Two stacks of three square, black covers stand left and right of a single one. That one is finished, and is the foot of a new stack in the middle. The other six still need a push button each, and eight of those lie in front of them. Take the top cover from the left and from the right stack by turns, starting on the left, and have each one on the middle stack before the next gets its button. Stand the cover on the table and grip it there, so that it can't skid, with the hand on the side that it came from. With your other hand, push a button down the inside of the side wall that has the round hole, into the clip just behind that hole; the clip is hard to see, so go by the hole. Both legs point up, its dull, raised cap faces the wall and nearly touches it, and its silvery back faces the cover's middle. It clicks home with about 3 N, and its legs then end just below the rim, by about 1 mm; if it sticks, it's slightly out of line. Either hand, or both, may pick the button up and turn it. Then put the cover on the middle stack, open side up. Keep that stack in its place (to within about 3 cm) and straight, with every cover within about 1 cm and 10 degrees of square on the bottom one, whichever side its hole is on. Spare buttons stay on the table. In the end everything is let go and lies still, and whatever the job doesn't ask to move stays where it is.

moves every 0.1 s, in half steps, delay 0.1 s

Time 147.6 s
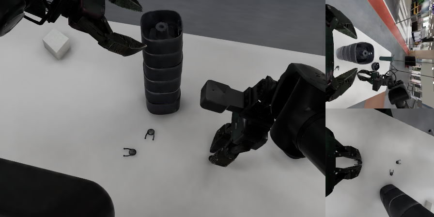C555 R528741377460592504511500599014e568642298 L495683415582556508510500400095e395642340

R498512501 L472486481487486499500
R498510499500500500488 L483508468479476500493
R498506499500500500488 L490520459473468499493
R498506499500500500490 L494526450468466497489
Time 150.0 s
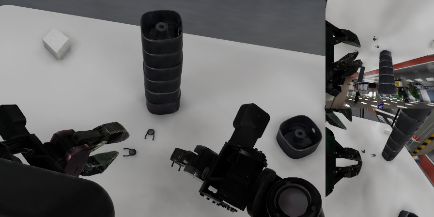C555 R509728368467576556577556469011e553679254 L483710366560559554542419541044e402686259

R469496478497562547490e401532406 L499528446476464475493e504476418
R471500477495560549490 L508530454482472482493
R469498480496558551490 L515528467485478485500
R472496481497554549490e416498432 L526522489491488490500e499500498
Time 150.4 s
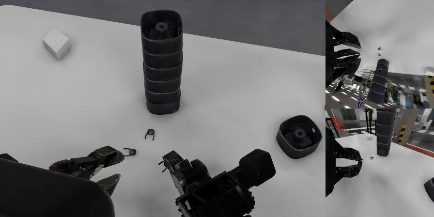C555 R504726366470567569533574442010e534685237 L483716358555559559518422560036e406683244

R472496481497552549490e431490440 L530522502497496497500e485510527
R474500482498536536490 L534514511
R477500486499520525490 L535514513
R492500494499510513490e511496488 L527510513e489512536
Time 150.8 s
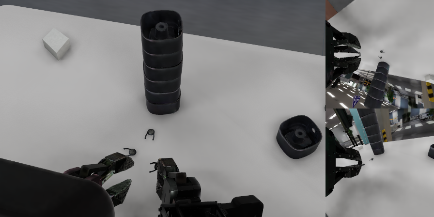C555 R499725363475559577489577438011e520684227 L488721358554559560513424563035e405684247

Re537500498 L519504509e474510541
L514500504
R496496501 L511498501
L504498501
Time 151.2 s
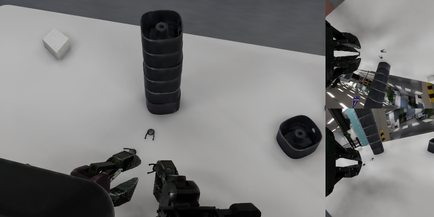C555 R499725362475558577486577437011e522684226 L490722359554559560513424563035e404685251

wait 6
L504502501500502500500
L509502504
L514504506500504500500e479506537
L517506510e472508549
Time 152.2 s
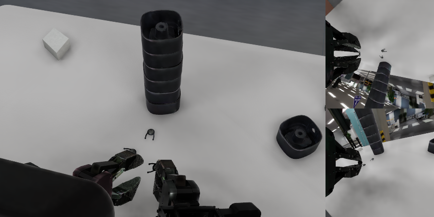C555 R499725363475558577486577438011e522684226 L492722360556559559514424563035e403685254

L512506511500504500494
L510504506500502500494
L503502503500500500466
L502500501500500500469e488500516
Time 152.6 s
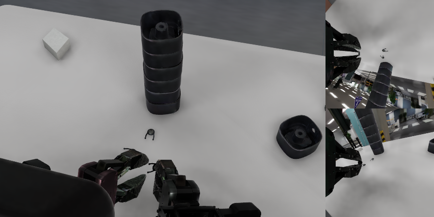C555 R499725363475558577486577437011e523684226 L494723361556559558515424563021e400686259

L501500502500500500479e485500515
L500498500500500500481
L500500500500500500481
L500500500500500500481
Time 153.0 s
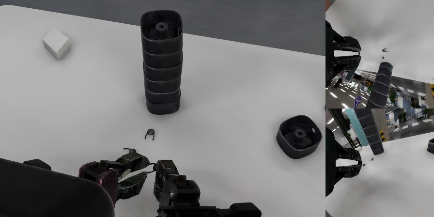C555 R499725363475558577486577437011e523684226 L494723361556559558515424563020e399686261

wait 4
R498500499500500500524
R498500501500500500524
R498500501500500500520
R502502499500500500508
hold
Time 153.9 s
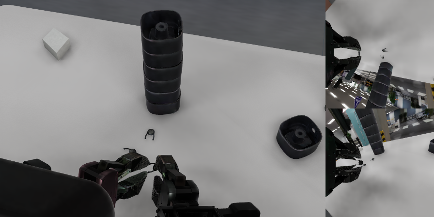C555 R498725363475558577486577438032e522684226 L494723361556559558515424563020e399686261

R504502499
R504502499
hold
R506496492
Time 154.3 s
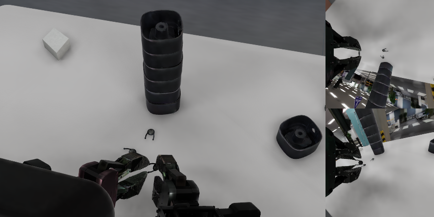C555 R498725363475558577486577438033e524684225 L494723361556559558515424563020e399686261

R512490484
R531484477502494493500e565490481 Le481498520
R546482472504490486500e596484479 Le476498525
R576492491513472465512 L495496504
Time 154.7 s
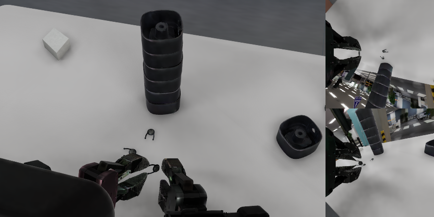C555 R505722358475558577492578438033e535681224 L494723361556559558515424563020e397686263

R594502509517456449512 L490498503
R628512526521450436519 L479502506505508511490
R632512533525446433514 L476502505510518520490e450490550
R638518534526444430520 L477496508516532533490e440484575
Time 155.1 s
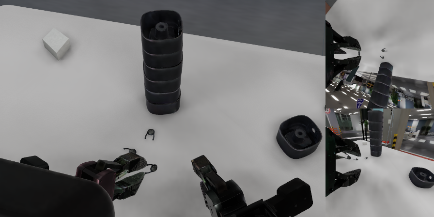C555 R525724361470557576545579458051e561672229 L491723362556561556524423559020e392685268

R635516535526444430514 L485496504520544542490
R632518533524446431520 L484492511525548543490
R628518532527446432514 L484494509523548543490
R630518532527446434520 L484492511523550543490
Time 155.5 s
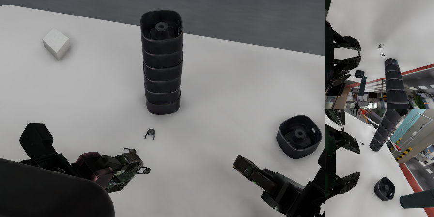C555 R552727368467557575588548502072e579660240 L489723361553571546564430533020e382680284

R627518531527446434514 L484492511522552542490
R617514540524454443516 L483494513521554538490
R606514545519462455511 L483494513519556536490
R573506544512480476507e484518554 L479494514519556536490
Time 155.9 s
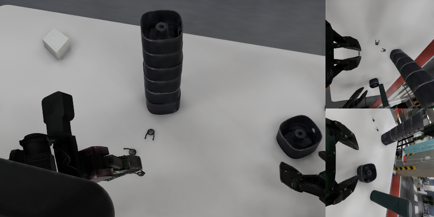C555 R575731375464558573591505541091e583655249 L487723360549580535586450491020e378673302

R544502537506494490500e483516542 L480492518520556534490
R515498525 L480494516517558531490
R505498511 L482492516514558529490
L480492518514558527490
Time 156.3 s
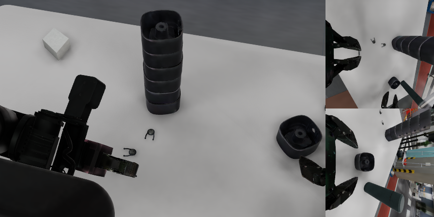C555 R581731380465558574590500543094e581657256 L484722360543587524581475447020e381663319

R496502501 L487490514513560525490
L484492517513560523490
R496500501 L485492515512562521490
L483490515512562520490
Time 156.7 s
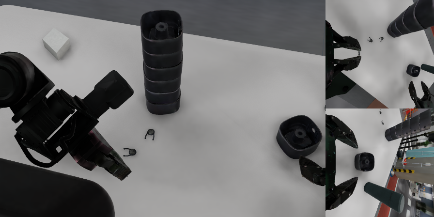C555 R581731380465558574590500543094e581657256 L481722361536592513550493413020e388652331

L488490508509564516490
L489488505506566515490
L484492502506570515490e499384548
L477494507506574513490e494382539
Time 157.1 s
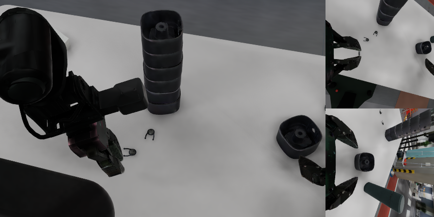C555 R581731380465558574590500543094e581657256 L481720361531595501505499400020e392639340

L469496507506572513490
L469498502503570510490
L471500500500570508490
L470500504498568507490
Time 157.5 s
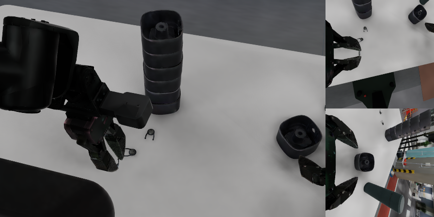C555 R581731380465558574590500543094e581657256 L478719362522597490453502412020e393623345

L472500504497568503490
L470500504494568500490
L469500502492568500490
L471500506493564498490
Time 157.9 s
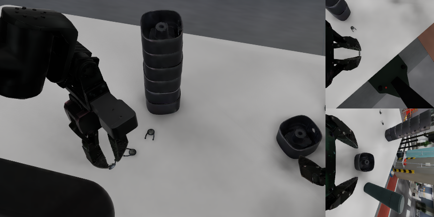C555 R581731380465558574590500543094e581657256 L476718362513597478415500448020e395619346

L473498506491562496490e521522502
L474502503491544498490e517524501
L484502501493526498490
L485500498496514499490
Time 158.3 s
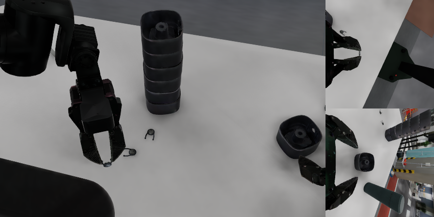C555 R581731380465558574590500543094e581657256 L474718363507595471402501479020e400622346

L485500500
L485500498
L485498498
L485498498
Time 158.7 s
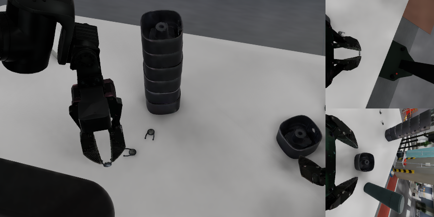C555 R581731380465558574590500543094e581657256 L474718363507595470402501481020e401623346

L485498498
L487500499
L492500500
L496498501
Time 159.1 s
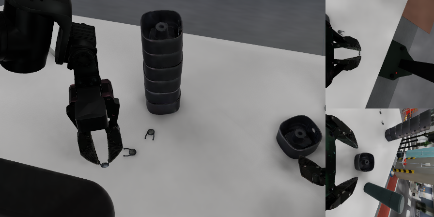C555 R581731380465558574590500543094e581657256 L472718363506595469402500481020e400623346

hold
hold
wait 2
R495508505
R491516513
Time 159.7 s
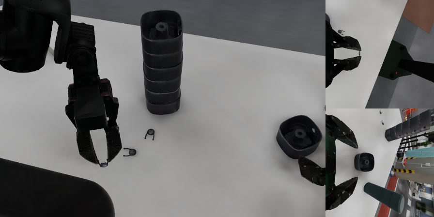C555 R581731381465558574590500543094e580658257 L472718363506595469402500481020e400622346

R486530525
R483536534
R480534539
R484530540
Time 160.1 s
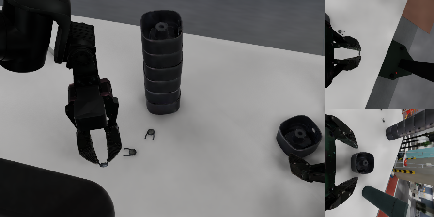C555 R577738386464558573590500544094e576661264 L472718363506595469402500481020e400622346

R492520529
R495514520
R501508510500500500460
R501504504500500500460
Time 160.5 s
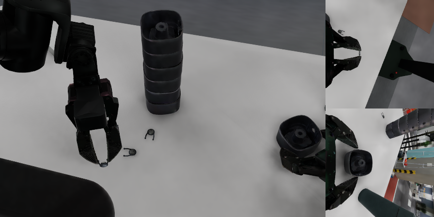C555 R575741391464557574590500544090e572663270 L472718363506595469402500481020e400622346

R504502499500502500460
R501504498500502500460
R503502497500500500460
R504502499498500501460
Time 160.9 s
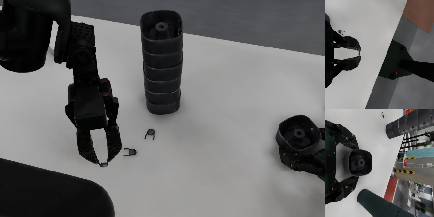C555 R575741391464557574590500544082e571663271 L472718363506595469402500481020e400622346

hold
hold
hold
hold
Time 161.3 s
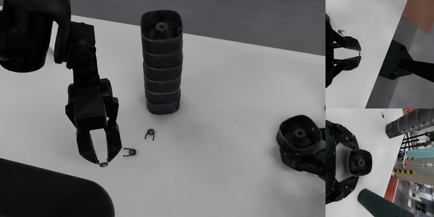C555 R575741391464558574590500544082e572663270 L472718363506595469402500481020e400622346

R499492498
R499482496
R496468472
R493460452
R469474426499492496490
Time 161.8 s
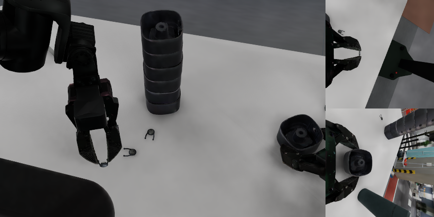C555 R575736387465558574590500543082e576661263 L472718363506595469402500481020e400622346

R443486414497482497490
R409498428493466496490
R390502448492454492490
R376496465493448491490
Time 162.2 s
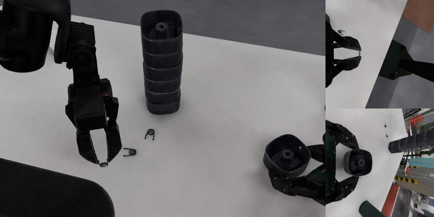C555 R558735372452562562579499561082e581658254 L472718363506595469402500481020e400622346

R377494470494446493490
R375494475497444497490
R371494476498444499490e472522547
R373496476499444502490e465526552
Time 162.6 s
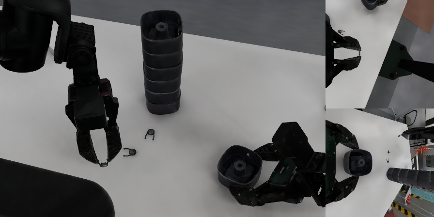C555 R532736364435567536548500588082e578659261 L472718363506595469402500481020e400622346

R373494478500446506490
R379498476500446506490
R376496475502446508490
R381498476503450510490 L508502498
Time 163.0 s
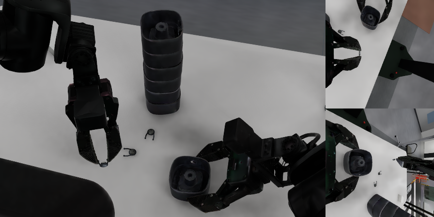C555 R506736358423563507510501600082e568664274 L472718363506595469402500481020e401623346

R385502474501452512490 L515504496
R411512479503464510490 L535508490
R433520484502478506490 L548512486
R465520485499490502490 L558512486
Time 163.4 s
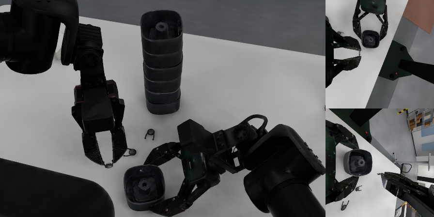C555 R486738353420558487483499599082e557667284 L477719362506595470402500481020e404623347

R481514491 L556512486
R497508497 L543508490
L529506492
L515504496
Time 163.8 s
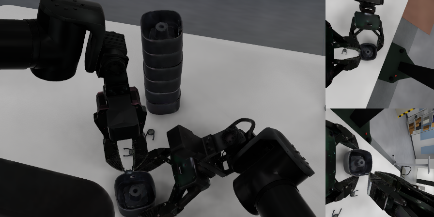C555 R484740352420558485482500598082e553667286 L485721360506595470402500481020e411625347

L509502495
L506500498
L505500496
L503500497
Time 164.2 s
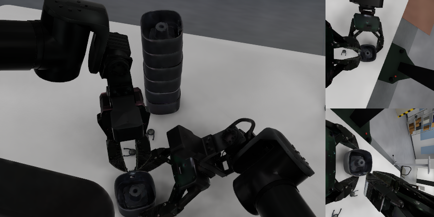C555 R484740352420558485482500598082e553668286 L486721360506595469402500481020e412625347

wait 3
R499502498
R499504498
R500506500
R500508500
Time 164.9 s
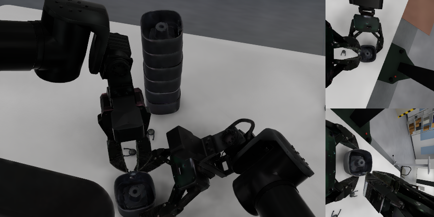C555 R484740351420557485481500598082e553668286 L486721360506595469402500481020e412626347

R502508499
R502506501
R501506502
R501506502
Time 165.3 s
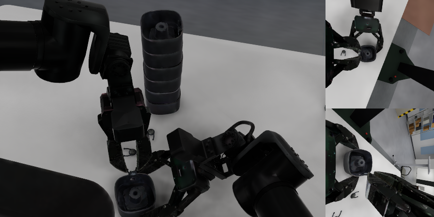C555 R484742351419557485481500598082e552668286 L486721360506595469402500481020e412626347

R500500500
hold
hold
R504502499
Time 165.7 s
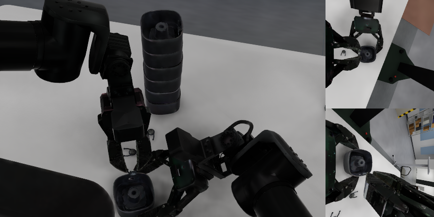C555 R483741351419557485481500598082e552668286 L486721360506595469402500481020e412626347

R504502501
hold
hold
hold
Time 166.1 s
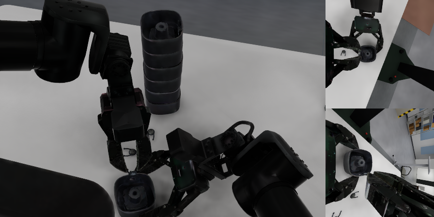C555 R483742351420557485481500598082e552668286 L486721360506595469402500481020e412626347

hold
R500502500 L500506500
L498512501
L496516499
L496516499501498502490
L496518499
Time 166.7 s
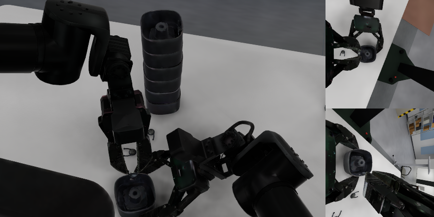C555 R484742351420557485481500598082e552668286 L486723359506595469402500480020e412627347

L496518499
L496520501
L497520503
L495522504504500501490
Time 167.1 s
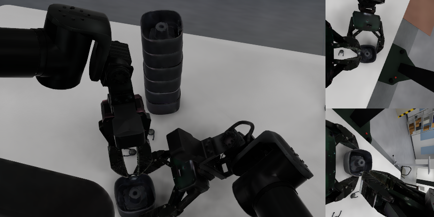C555 R484742351420557485481500598082e552668286 L487726359506595469402500480020e413628346

L495522505509500502490
L494520500518500503490
L495518497523500506490
L499508496516502504490e487502499
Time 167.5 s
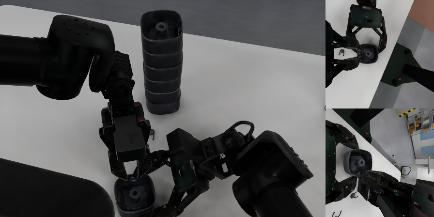C555 R484742351420557485481500598082e552668286 L486731360505598480402500479020e412628346

L498508499511502503490e491508498
L498514499511500501490
L499512498509500502490
L498514499
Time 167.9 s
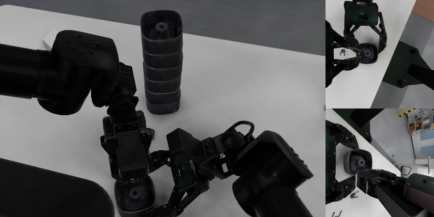C555 R484742351420557485481500598082e552668286 L486732359503599487402500480020e410628346

L495518497
L495518497
L495516497
L500500500
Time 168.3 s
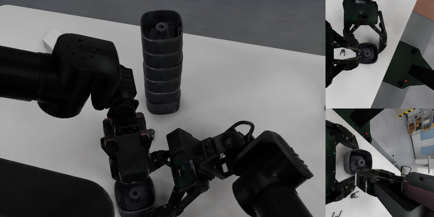C555 R484742351420557485481500598082e552668286 L486732359503599488402500480020e410628346

hold
hold
hold
L500502500500500500505
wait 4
L500502500500500500514
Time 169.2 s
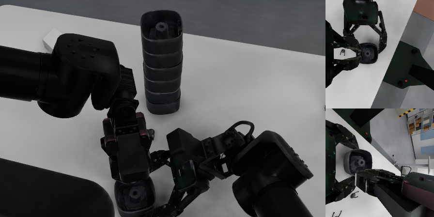C555 R484742351420557485481500598082e552668286 L486732359503599488402500480020e410628346

L500502500500500500507
hold
hold
hold
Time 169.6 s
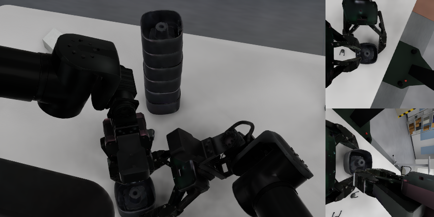C555 R484742351420557485481500598082e552668286 L486732359503599487402500480026e409628346

hold
L495486504
L491472505
R501486504 L461448509
R502470508500504500490 L436430510
R506434527501514498490 L405432510
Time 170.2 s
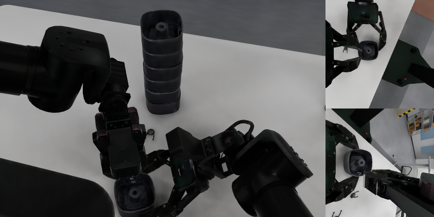C555 R484740352420558486483500598082e555667285 L479724360503599488402500480026e402624346

R510406543501524496490 L391442504
R509382556503534497490 L409460503
R511376561503540497490 L440472500
R511374561503542497490 L473486499e472502489
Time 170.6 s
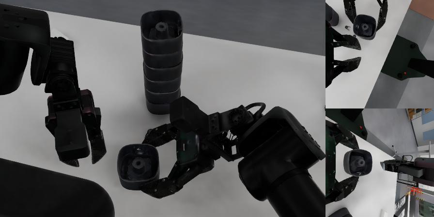C555 R487720364421562506509501600082e565663280 L462716361503599488402501480026e386618343

R510372564504542499490 L488494501e488508495
R512370563504542501490
R513370567505544503490e491498513
R513370567505544505490e475506524
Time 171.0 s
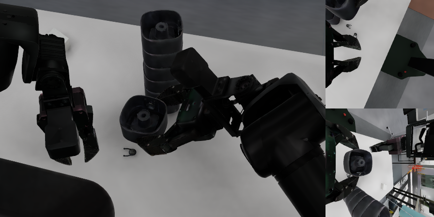C555 R491697378429563532542500591082e567661281 L460715361503599488402501480026e384618342

R506370565507542509490
R512388571506548507490
R515404581504554505490
R513440590501562504490
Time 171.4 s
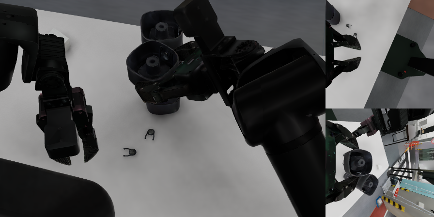C555 R495677393445561558572500569082e555663289 L460715361503599488402500480026e383618342

R516468601501572502490
R508492595501570504490
R505500592504568505490e423486536
R506504567502550506490
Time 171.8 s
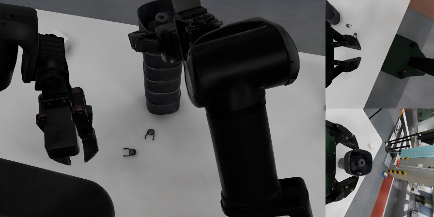C555 R498673413479559578596498528082e534664299 L460715361503599488402500480026e383618342

R523502560504546505490e508474523
R517500537501530504490e508482514
R507506510498510501490
R503496503
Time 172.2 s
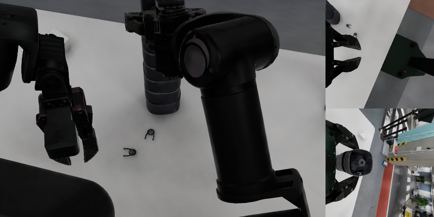C555 R501674420494558581600499508082e532662301 L460715361503599488402500480026e383618342

R498496501
R498496501
R498496501
R498496501
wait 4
R500506500
R499512498
R501514496
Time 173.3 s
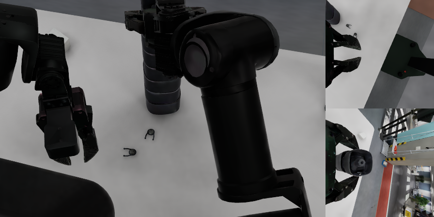C555 R501674421494557582600500508082e534662301 L460715361503599488402500480026e383618342

R501514496e531496498
R499514498e537492498
R508516500
R499510498
